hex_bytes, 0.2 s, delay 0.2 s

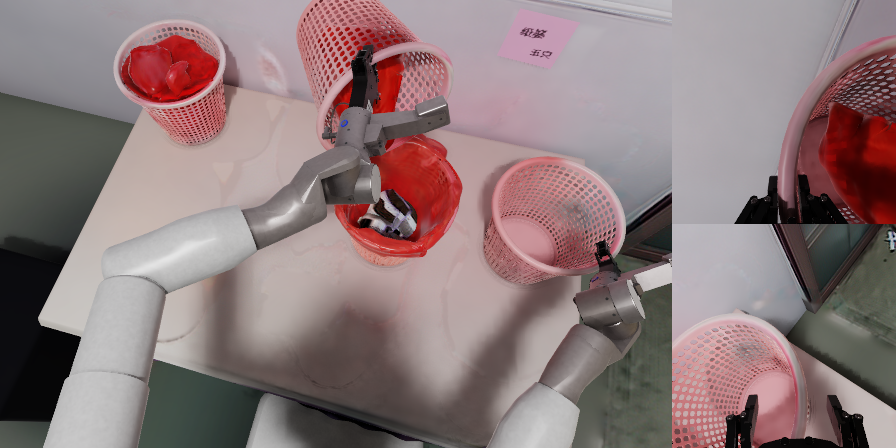R 568 932 311, 49 69 53, 40 35 -84, 65. L 60 649 598, 16 6 98, 32 94 -11, 18. Camera 1256, 0 92 39, 100 0 0

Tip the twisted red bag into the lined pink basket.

80080080080080080011C8488497AE88880F85DFFF
